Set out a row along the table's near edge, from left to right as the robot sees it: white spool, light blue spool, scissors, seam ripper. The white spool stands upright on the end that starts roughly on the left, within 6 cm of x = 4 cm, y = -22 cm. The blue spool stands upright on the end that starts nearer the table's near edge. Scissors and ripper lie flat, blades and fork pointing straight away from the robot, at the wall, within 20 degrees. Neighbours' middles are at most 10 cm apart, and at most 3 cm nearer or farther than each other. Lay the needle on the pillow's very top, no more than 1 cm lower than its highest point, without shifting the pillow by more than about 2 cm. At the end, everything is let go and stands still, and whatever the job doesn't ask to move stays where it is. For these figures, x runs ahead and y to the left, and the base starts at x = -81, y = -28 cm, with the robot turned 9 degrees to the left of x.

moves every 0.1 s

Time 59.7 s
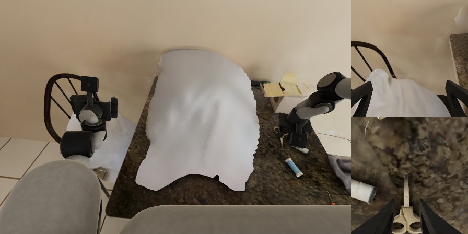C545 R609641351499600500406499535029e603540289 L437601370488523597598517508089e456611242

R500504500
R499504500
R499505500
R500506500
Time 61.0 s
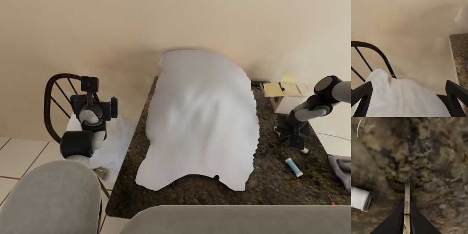C545 R609643352499600500406499535006e603542289 L437601370488523597598517508089e456611242

R501500499500500500495
R501500499500500500495
R501500499500500500495
R500494499
R500487499
R501475500
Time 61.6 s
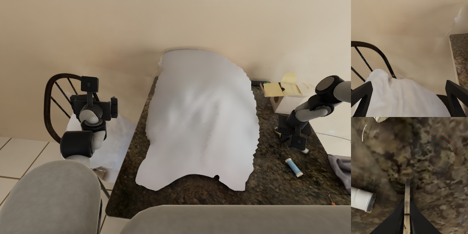C545 R609641351499600500406499535006e603541289 L437601370488523597598517508089e456611242

R501464503
R500473503
R501488501
R499498498
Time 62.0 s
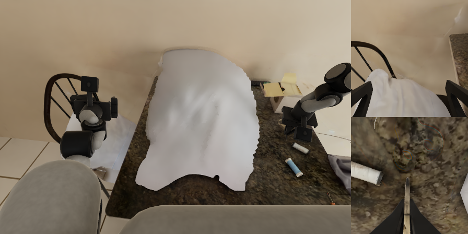C545 R610633353500600502406499535006e605536287 L437601370488523597598517508089e456611242

R498499497
R498499498
R498499498
R499498499
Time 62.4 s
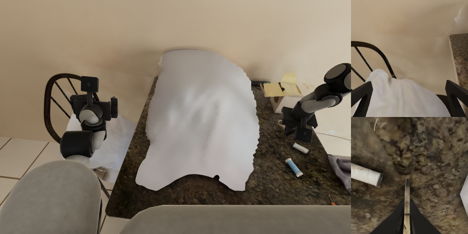C545 R609633352499600501406499535006e605536287 L437601370488523597598517508089e456611242

hold
hold
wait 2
R499499498500503500495
R499499496500506500495
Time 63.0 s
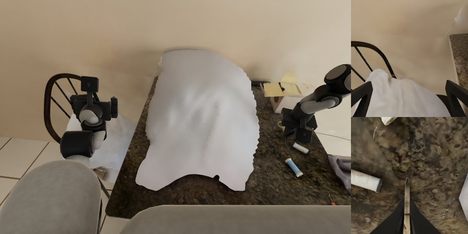C545 R608634350498600499407499537006e605535286 L437601370488523597598517508089e456611242

R501496494501512499495
R503493492501518499495
R503492490501520499495
R504492490501520499495
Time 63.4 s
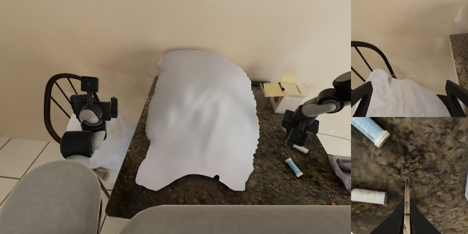C545 R608633346499600499419499559006e609531280 L437601370488523597598517508089e456611242

R503492490501520499495
R503492491501521499495
R503492490501520499495
R503492489501520499495
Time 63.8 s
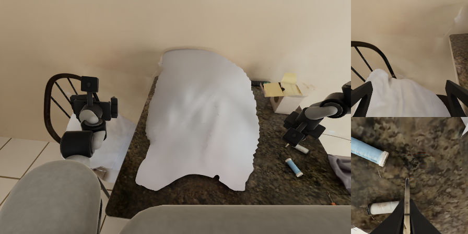C545 R607631340499600499439500579006e612526273 L437601370488523597598517508089e456611242

R503493489501520499495
R503493490501520499495
R502493490501520499495
R502494489501521499495
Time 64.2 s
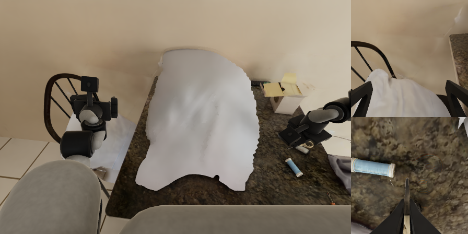C545 R607630335499600500465500594006e614522267 L437601370488523597598517508089e456611242

R502495489501520499495
R502497489501520499495
R501498489501520499495
R501498490502520499495
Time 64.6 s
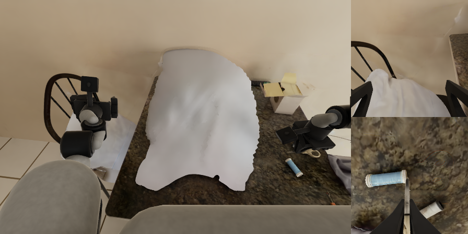C545 R607629329500600499493501600006e615520263 L437601370488523597598517508089e456611242

R501498490502520499495
R502498490501520499495
R502499490501520499495
R502499490501520499495
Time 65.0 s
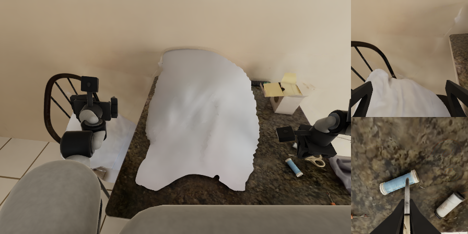C545 R607629324500600500522500597006e616519260 L437601370488523597598517508089e456611242

R501500488501520499495
R502500488501520499495
R501500488501520499495
R502500489501521499495
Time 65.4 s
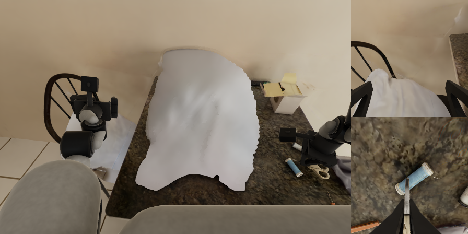C545 R606630318500600500550500587006e617518258 L437601370488523597598517508089e456611242

R501500490501520499495
R502501488500520499495
R502501487500520499495
R502501488501520499495
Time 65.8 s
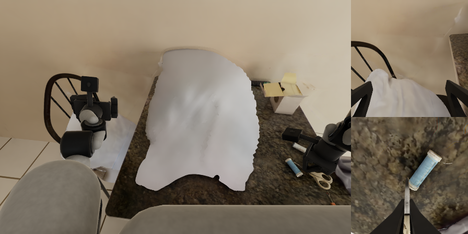C545 R606630313500600500573500569006e617519257 L437601370488523597598517508089e456611242

R502502488500520499495
R503504487500520499495
R503505487500520498495
R503506486500520498495
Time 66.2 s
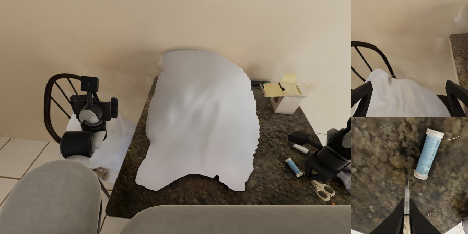C545 R605632307500600500590500544006e618521256 L437601370488523597598517508089e456611242

R501506488500519499495
R502505489500519499495
R503505489500520499495
R504506487500520499495
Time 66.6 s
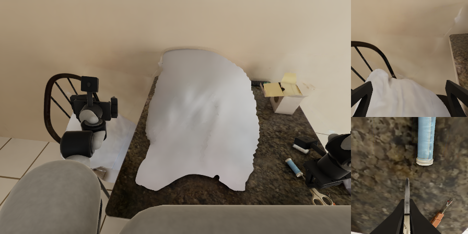C545 R604634303499600501598500517006e619521255 L437601370488523597598517508089e456611242

R504506486500520499495
R503507484500520498495
R503507486500519498495
R506500503503516497495
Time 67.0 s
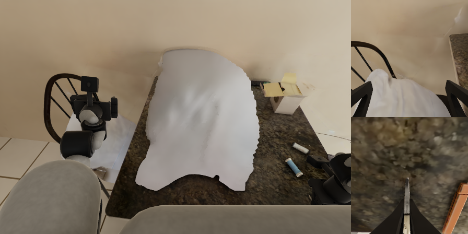C545 R604639291499600496599501487006e616519256 L437601370488523597598517508089e456611242

R503493522506508497495
R501500509502503498495
R503505500500502498495
R504507501500503499495
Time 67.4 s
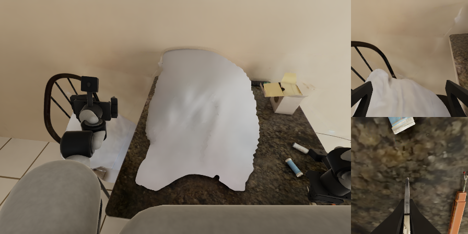C545 R604639295500600500598500480006e614517258 L437601370488523597598517508089e456611242

R503507500
R503507501
R502508501
R502505502500500499523
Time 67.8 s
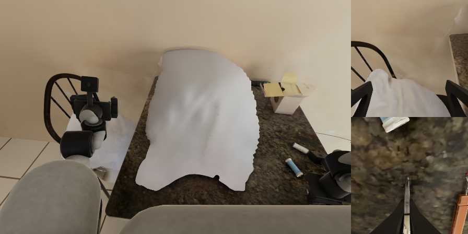C545 R605642294500600500598500479008e614518260 L437601370488523597598517508089e456611242

R501502502500500499523
R501500503500500499518
R501500502
R502501502
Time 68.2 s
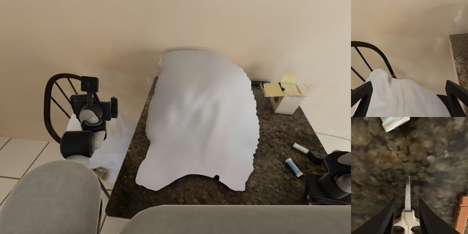C545 R605642294500600500598500478028e614519260 L437601370488523597598517508089e456611242

R502501502
R502500501
hold
hold
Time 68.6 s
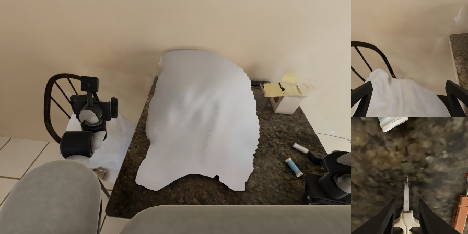C545 R605642294501600499598499478028e614518260 L437601370488523597598517508089e456611242

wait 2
R501496501
R500492501
R501484502501499500500
R502478504502498500500
R507481511505494498500
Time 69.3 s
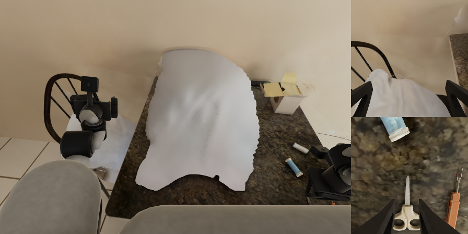C545 R606636297502600502598499481028e614516258 L437601370488523597598517508089e456611242

R512487518508490497500
R514492523510487498500
R516494526511486497500
R519495528512486497500
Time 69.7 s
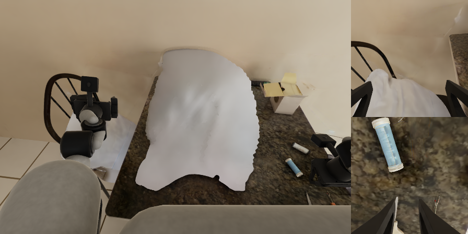C545 R612633307504598517600496499028e614514256 L437601370488523597598517508089e456611242

R516495527512486499500e505502492
R514495524512485499500e506504490
R513497519512486500500
R512501512510486501505
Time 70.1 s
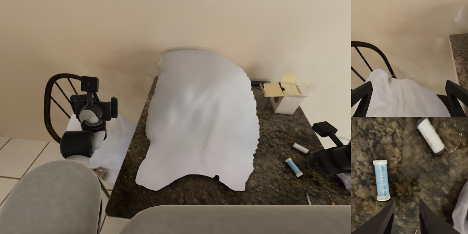C545 R616630319499593536598493520029e615514254 L437601370488523597598517508089e456611242

R513499514511486501505
R512498514511486501505
R511499513510485502500
R511500512510485503500e506509498
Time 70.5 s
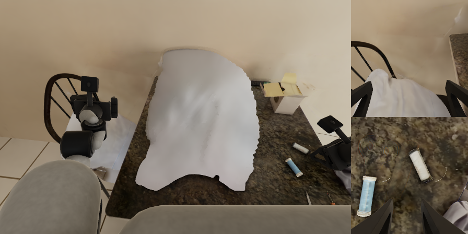C545 R621629327488586550592490539034e615516254 L437601370488523597598517508089e456611242

R511500512510485503500e506512500
R509501507510485504500
R509502503509485504500
R506502503509485504505
